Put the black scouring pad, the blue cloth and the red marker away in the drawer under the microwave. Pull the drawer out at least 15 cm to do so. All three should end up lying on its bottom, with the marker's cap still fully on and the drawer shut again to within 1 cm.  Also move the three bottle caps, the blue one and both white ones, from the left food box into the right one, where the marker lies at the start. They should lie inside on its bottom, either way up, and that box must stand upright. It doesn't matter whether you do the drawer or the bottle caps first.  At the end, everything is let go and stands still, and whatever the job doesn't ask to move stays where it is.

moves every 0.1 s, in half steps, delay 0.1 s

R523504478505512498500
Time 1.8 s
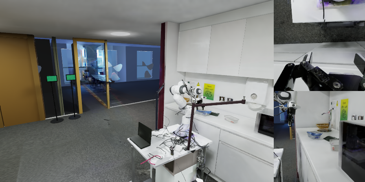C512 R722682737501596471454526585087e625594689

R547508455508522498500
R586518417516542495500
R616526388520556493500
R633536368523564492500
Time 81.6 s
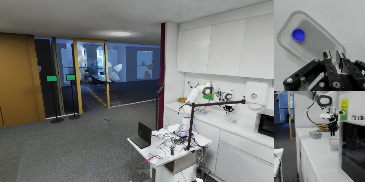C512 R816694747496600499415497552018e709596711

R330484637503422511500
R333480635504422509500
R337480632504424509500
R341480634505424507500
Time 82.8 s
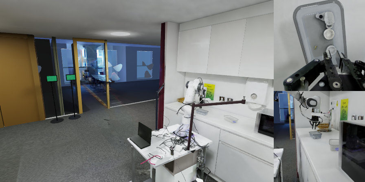C512 R749698809489599491415486449018e690588725

R494574519503484504500
R505574512503490504500
R508558511503492504500
R507544513504494502500
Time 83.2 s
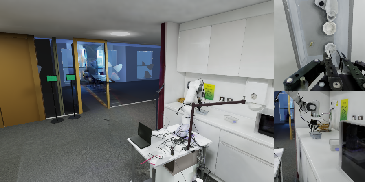C512 R748709809488599490417485446018e694590727

R508522515
R506506515
R506494515
R507490513
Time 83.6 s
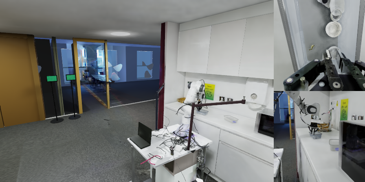C512 R748713809487599491418484445018e697592728

R507490513
R508490511
R506490510
R507490508
R505492507
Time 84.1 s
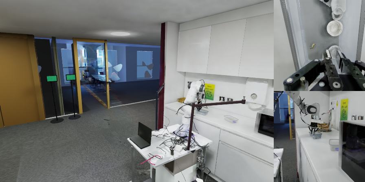C512 R748712810488599491418485445018e697592728

R503494504
hold
hold
hold
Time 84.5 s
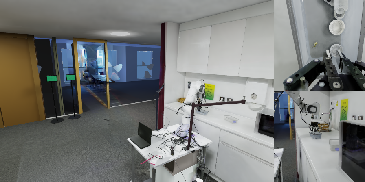C512 R749711811489599492418486444018e697592728

hold
hold
hold
hold
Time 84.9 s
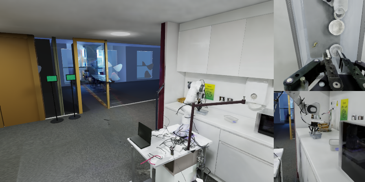C512 R749711810489599491418486444018e697592728

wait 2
R500506500
R500510500
R500514500
R500516500
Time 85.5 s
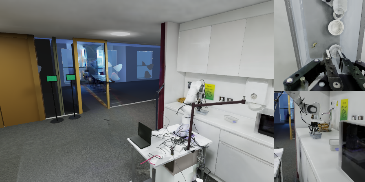C512 R748712810488599491418485444018e697592728

R502518501
R502520501
R504520502
R504520502
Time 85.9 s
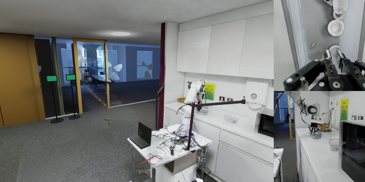C512 R748714810487599490419484444018e698593728

R505516503
R504512505
R506510506502502496482
R506508506502504496482
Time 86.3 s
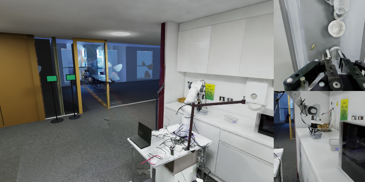C512 R748715810486599490419483444014e699593728

R506506506502504496485
R506506506502504496495
R504506505502502496495
R503506504502502496495
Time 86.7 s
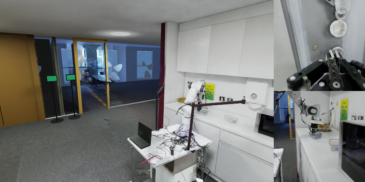C512 R748715810487599491419484444005e699593729

R500506500
R498506499
R497506496
R496506495
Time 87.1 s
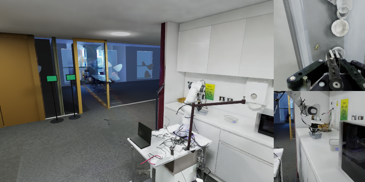C512 R749715811488599492418485445005e699593729

R496506495
R496506495
R496506495
R496506495
R496506495
R496506495
R496506495
R496506495
R496506495
R496506495
R496506495
R496506495
R496506495
R494504494
R491502491
R486500488
R484500484
R478500481
R476500478
R476500478
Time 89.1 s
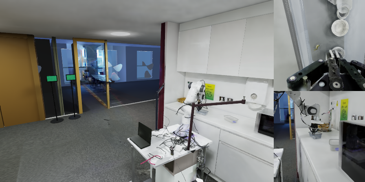C512 R749715811489599492418487444005e698593729

R476500478
R477500479
R477500480
R478500481
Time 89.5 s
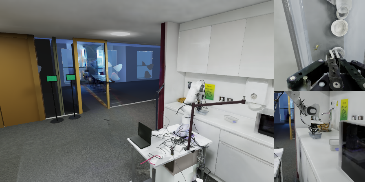C512 R748715810490599492418487444005e697592728

R480500482
R483500486
R484500487
R485500490
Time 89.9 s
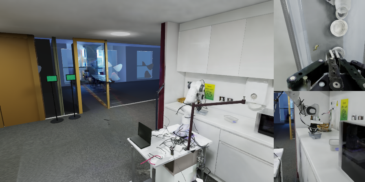C512 R748715809490599492418487445005e696592728

R485500490
R485500490
R487500491
R489500492
R490500493
R492500493
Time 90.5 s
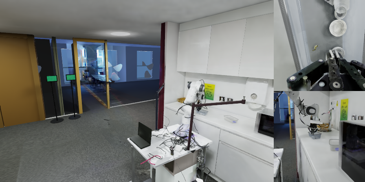C512 R747715809489599492417486445005e696591728

R494500494
R496500495
R496500495
R496500495
R496500495
R496500498
R496500498
R496500498
R496500498
R496500498
R496500498
hold
R499468497
R500438496
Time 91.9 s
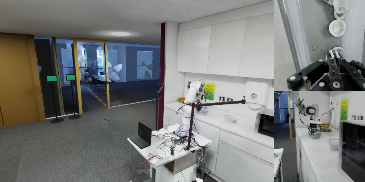C512 R746715808489599492418486445005e694591727

R507392490
R516352491
R557352463502490496495
R592368436503480495495
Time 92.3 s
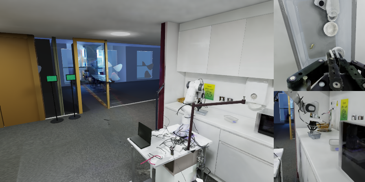C512 R747703805487599491418485445005e690588725

R630410400505472496495
R653444378506468497495
R665464369508466498495
R670474367508464498495
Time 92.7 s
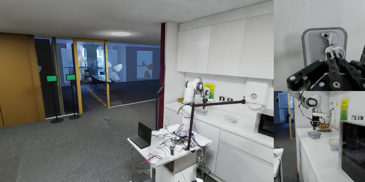C512 R766695787491599492426488434005e687586721

R674474372508462493495
R680478377508460493495
R684482379507460492495
R688484379507460492495
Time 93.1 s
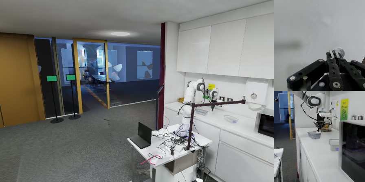C512 R788693764494600495439492421005e693588716

R691486379507460492495
R695486376507460492495
R688502384506460494495
R681516389506462494495
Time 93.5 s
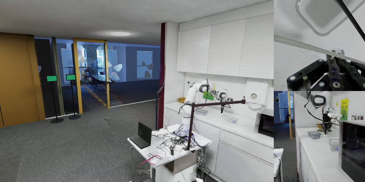C512 R811693743498600498454497411005e704592711

R639556425505474496495
R600586459502484496495
R566594488499490497495
R546584502498492499495
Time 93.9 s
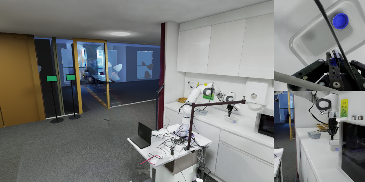C512 R824705733498600500463500407005e715599706

R538558505497494496495
R536536501497496496495
R535520499496496495495
R531510497496498495495
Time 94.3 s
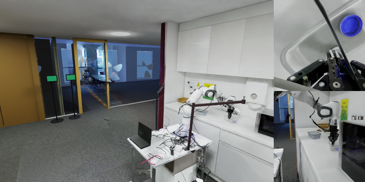C512 R825714734498600501464500407005e720603706

R531510497496498495495
R531510497496498495496
R531510497496498495514
R531508497496498495513
